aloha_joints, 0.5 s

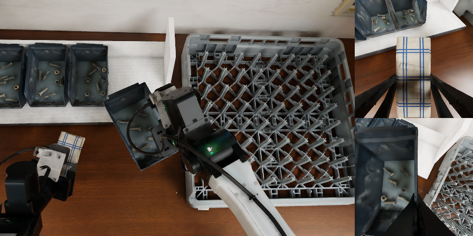R joints 27 97 87 -48 -1 1, 385 -47 220, 46 26 -85, 45 -89 -3, 3. L joints -1 78 25 6 11 12, 326 205 78, 68 -22 -70, -31 -95 1, 61. Camera 150 9 953, 32 -11 -94, -4 -99 10
[-0.016, 1.354, 0.442, 0.112, 0.193, 0.211, 0.67, 0.474, 1.697, 1.520, -0.845, -0.012, 0.019, 0.03]

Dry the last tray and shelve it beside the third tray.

[0.167, 1.567, 0.558, 0.202, 0.951, 0.707, 0.50, 0.493, 1.743, 1.550, -0.844, -0.070, 0.013, 0.00]
